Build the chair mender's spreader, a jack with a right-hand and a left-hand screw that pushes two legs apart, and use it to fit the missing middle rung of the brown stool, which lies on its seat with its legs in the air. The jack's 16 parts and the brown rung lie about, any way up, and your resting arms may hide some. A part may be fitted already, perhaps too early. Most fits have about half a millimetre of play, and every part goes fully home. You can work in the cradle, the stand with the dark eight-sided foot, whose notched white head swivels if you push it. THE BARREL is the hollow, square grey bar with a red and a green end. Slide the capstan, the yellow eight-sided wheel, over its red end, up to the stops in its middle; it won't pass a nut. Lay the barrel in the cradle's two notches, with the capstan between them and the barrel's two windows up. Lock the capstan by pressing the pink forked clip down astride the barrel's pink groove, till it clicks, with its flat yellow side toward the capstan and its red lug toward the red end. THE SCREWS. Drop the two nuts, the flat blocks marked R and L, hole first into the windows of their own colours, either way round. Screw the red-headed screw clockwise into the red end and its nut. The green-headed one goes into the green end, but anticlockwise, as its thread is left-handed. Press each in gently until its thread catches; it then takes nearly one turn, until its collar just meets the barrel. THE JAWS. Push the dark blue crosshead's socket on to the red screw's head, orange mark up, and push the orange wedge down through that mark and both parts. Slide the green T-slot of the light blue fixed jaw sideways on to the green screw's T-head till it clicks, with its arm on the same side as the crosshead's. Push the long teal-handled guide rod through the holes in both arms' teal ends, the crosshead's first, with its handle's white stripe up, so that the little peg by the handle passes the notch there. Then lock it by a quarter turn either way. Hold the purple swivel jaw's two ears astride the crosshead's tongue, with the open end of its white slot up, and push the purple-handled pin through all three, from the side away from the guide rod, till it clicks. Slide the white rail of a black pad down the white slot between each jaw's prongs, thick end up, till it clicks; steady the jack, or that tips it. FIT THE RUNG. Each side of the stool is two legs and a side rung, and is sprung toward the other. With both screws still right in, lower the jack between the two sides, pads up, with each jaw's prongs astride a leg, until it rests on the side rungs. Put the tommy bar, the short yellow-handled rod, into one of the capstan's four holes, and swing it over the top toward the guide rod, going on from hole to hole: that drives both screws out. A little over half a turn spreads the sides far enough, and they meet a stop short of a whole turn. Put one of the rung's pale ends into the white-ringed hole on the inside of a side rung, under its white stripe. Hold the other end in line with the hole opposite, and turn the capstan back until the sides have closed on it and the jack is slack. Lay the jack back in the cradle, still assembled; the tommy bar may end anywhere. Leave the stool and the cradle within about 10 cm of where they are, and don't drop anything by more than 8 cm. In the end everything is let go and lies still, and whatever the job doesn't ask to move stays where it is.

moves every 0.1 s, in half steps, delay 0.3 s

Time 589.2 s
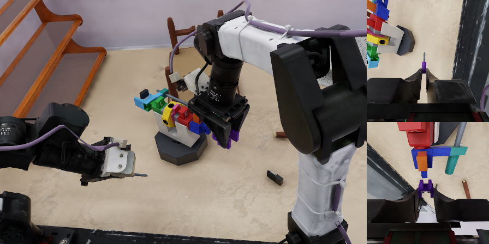C547 R501646372476597495563519575038 L447647358561575524490538408012

L592440533552440491490
L578450527548444493490
L550462525540454495490
L534470523535460496490
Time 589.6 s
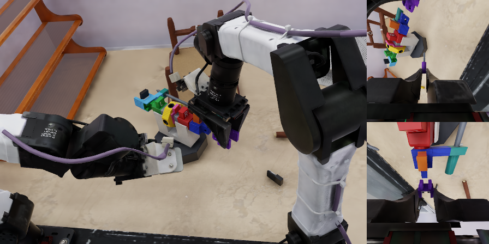C547 R501646372476597495563519575038 L462641360548570552506557418012

L525474519533464498490
L530478514533468498490
L527484509531474500490
L514486511525478498490
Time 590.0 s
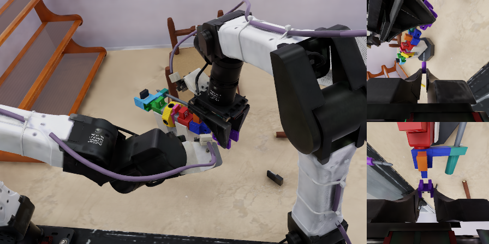C547 R501646372476597495563519575038 L472638361536561570518569430012

L508488512525480498490
L508490512525480498490
L511496508527480499490
L513502506526480501490
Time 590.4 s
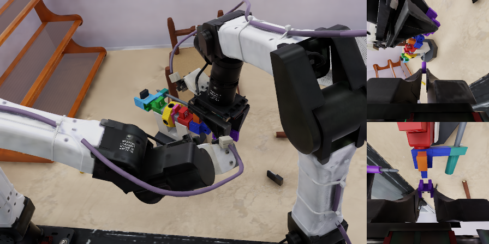C547 R501646372476597495563519575038 L476637361528556578523575438012

L511502506528480501490
L507496507525484498490
L502492509521488498490
L499486508517492495490
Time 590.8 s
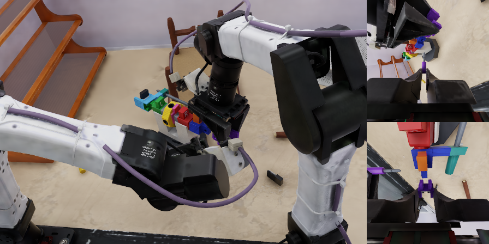C547 R501646372476597495563519575038 L477638361520552583525579445012

L502484509515494495490
L506488509515496495490
L507490507515498495490
L507492507515498497490
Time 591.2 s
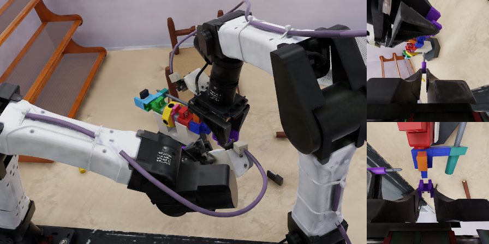C547 R501646372476597495563519575038 L478639361516549586527581448012

L505494505511498498490
L504496503507498497490
L504496503
L502496500
